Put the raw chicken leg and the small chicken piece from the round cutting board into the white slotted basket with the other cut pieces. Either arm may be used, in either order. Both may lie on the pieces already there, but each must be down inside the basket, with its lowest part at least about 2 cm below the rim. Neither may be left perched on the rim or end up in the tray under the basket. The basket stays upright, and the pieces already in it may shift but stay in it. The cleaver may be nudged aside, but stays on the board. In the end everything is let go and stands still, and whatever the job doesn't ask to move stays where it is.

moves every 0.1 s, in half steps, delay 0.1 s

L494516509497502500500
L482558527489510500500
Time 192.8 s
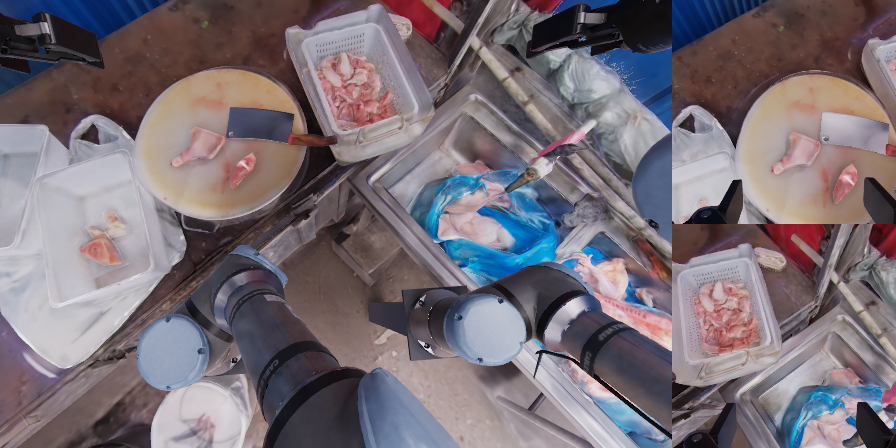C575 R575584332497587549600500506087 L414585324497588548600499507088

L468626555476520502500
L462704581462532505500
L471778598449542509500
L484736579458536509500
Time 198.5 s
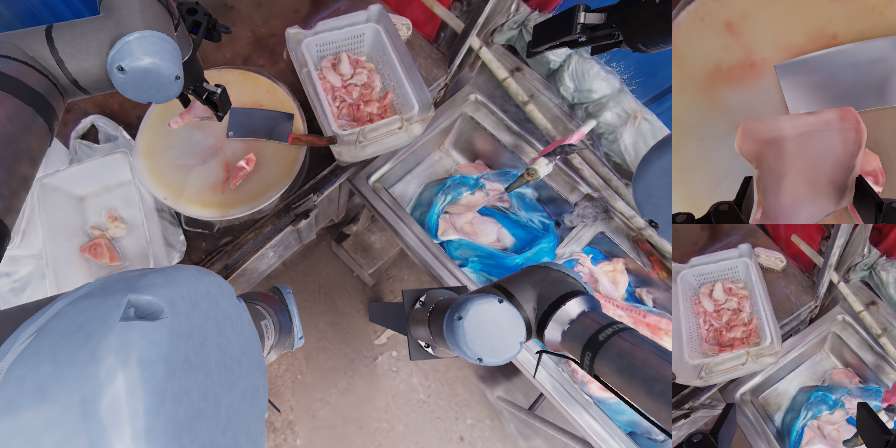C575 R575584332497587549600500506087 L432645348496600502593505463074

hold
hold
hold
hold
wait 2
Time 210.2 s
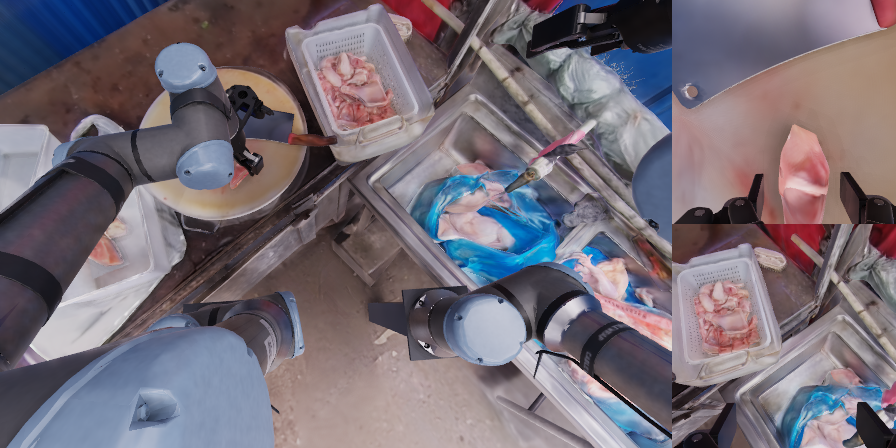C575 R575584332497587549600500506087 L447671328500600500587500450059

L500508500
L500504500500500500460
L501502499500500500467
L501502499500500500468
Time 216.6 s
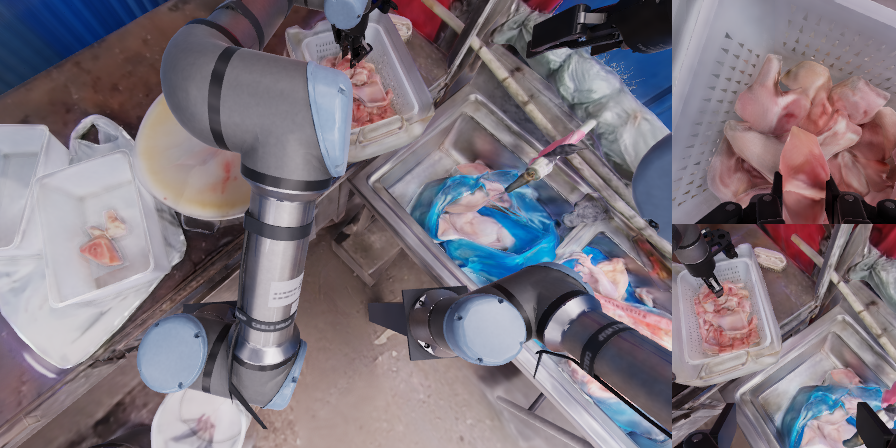C575 R575584332497587549600500506087 L513683416500600500566500425031

L500528500
L499522499500498500524
L499518499500498500524
L499514499500498500524
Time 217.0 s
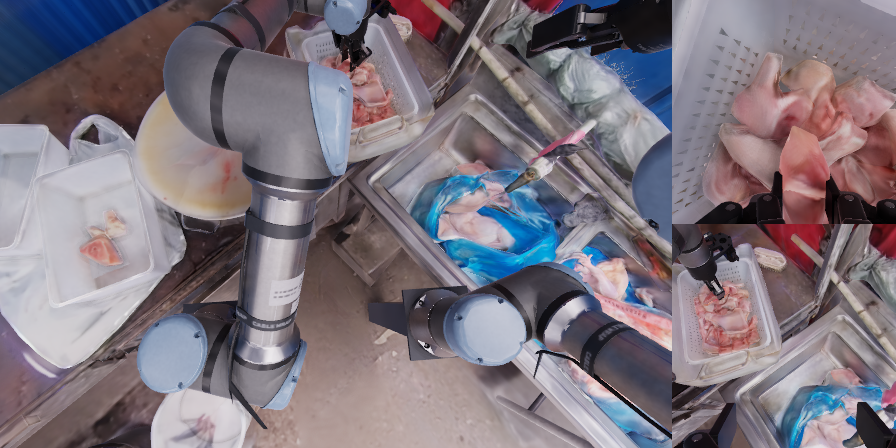C575 R575584332497587549600500506087 L514685417500600500566500425031

L499512499499500501524
L497510500499500501518
L497508500
L497486500
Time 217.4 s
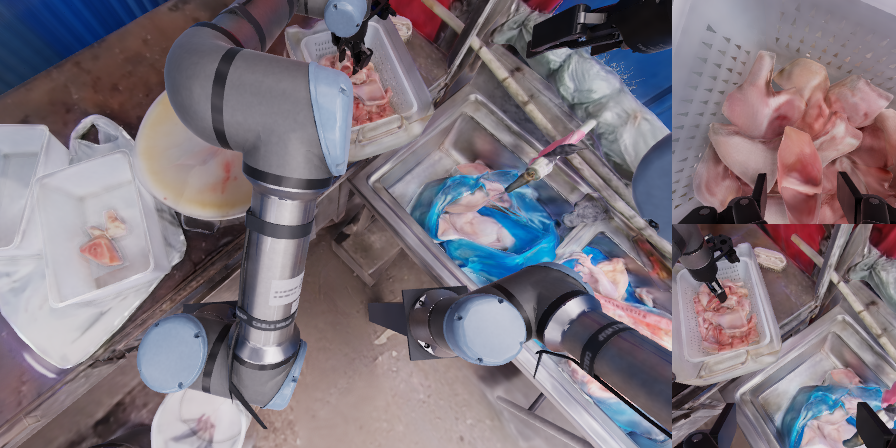C575 R575584332497587549600500506087 L514686416500600500566500425055

L497464500
L496426499500500500511
L496390499500500500511
L487358493501500499533
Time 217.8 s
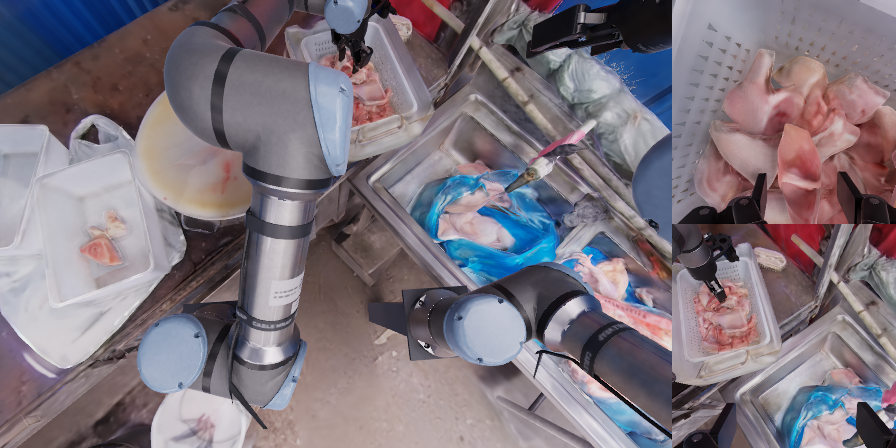C575 R575584332497587549600500506087 L513682416500600499566500425055

L477344483501500499533
L459344468500500500523
L443350455500500500522
L435372450500500500507
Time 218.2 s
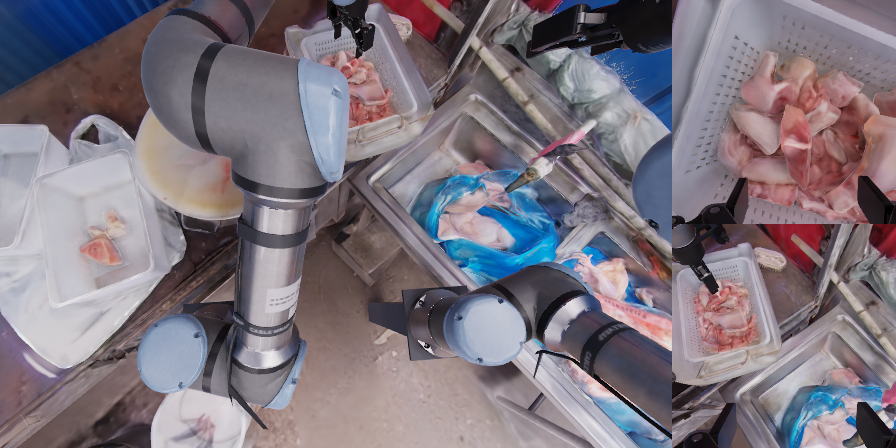C575 R575584332497587549600500506087 L510664414500600500566500425088

L433396445
L449428458
L464454471
L480474483
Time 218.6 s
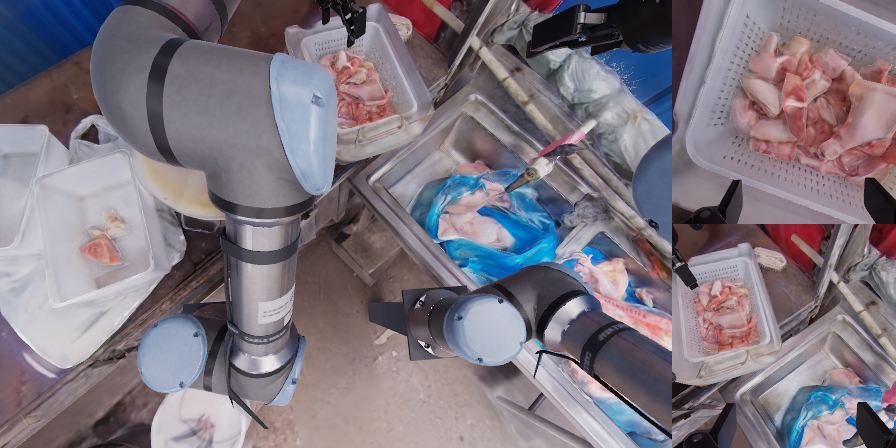C575 R575584332497587549600500506087 L503653408500600499566500425088

L489486492
L494492497
L496494499
L497496500
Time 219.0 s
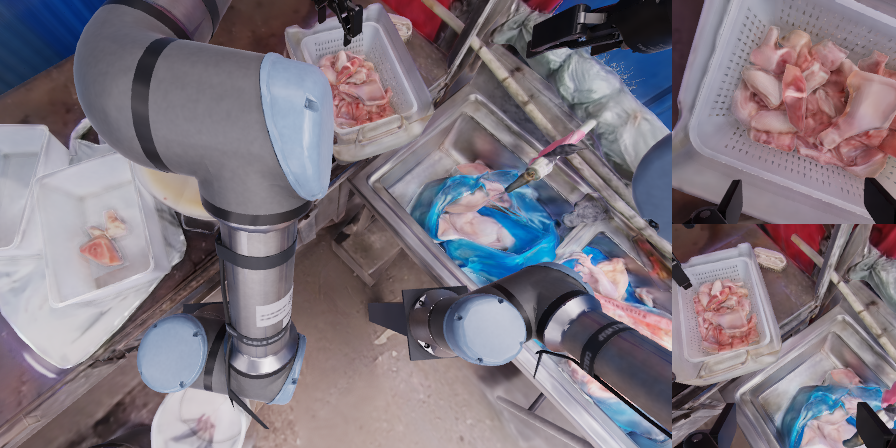C575 R575584332497587549600500506087 L502651407500600499566500425088

hold
hold
hold
hold
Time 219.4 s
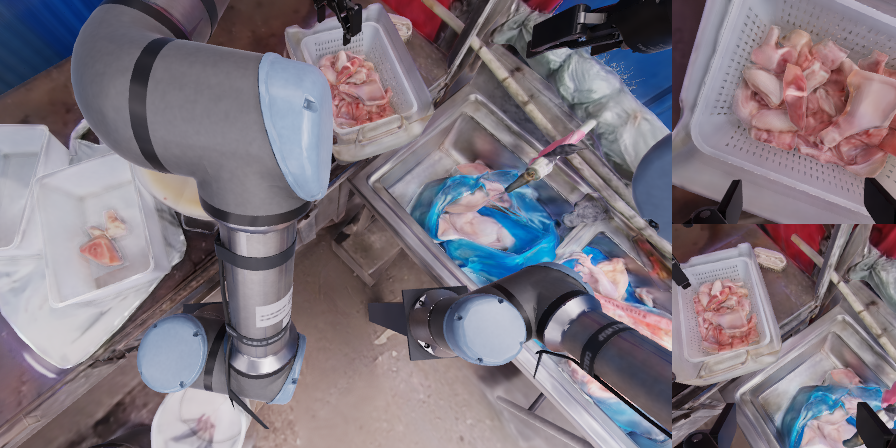C575 R575584332497587549600500506087 L502651407500600500566500425088

hold
hold
hold
hold
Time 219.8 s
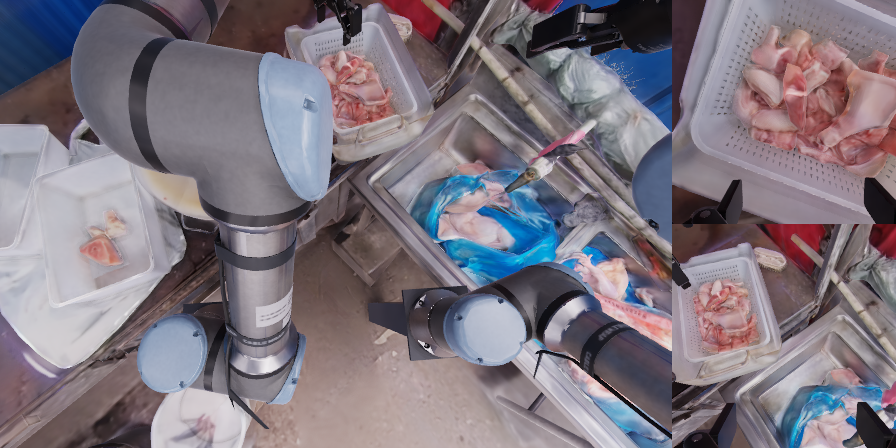C575 R575584332497587549600500506087 L502651407500600500566500425088

hold
hold
hold
hold
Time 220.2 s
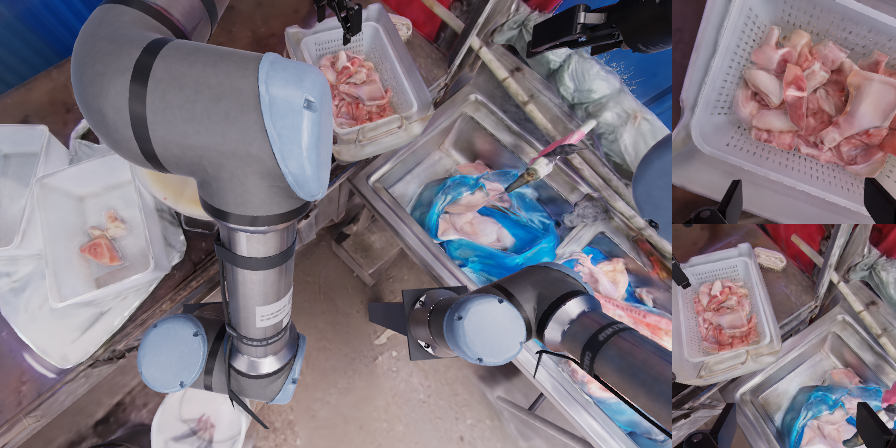C575 R575584332497587549600500506087 L502651407500600500566500425088

hold
hold
hold
hold
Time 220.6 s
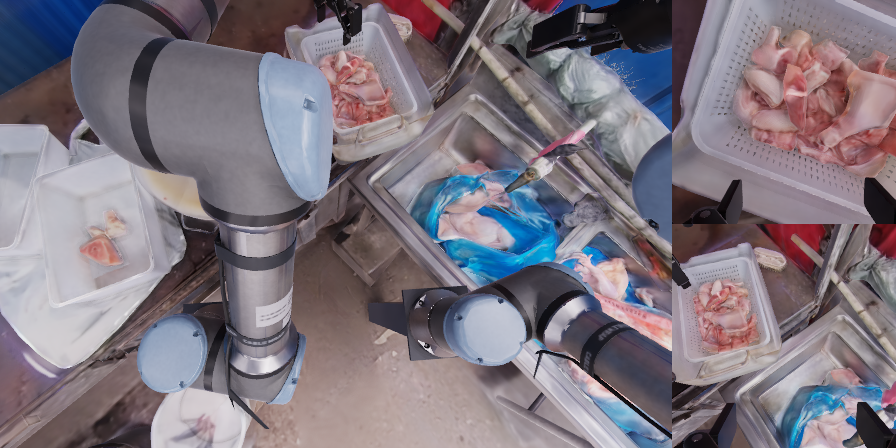C575 R575584332497587549600500506087 L502651407500600500566500425088

done
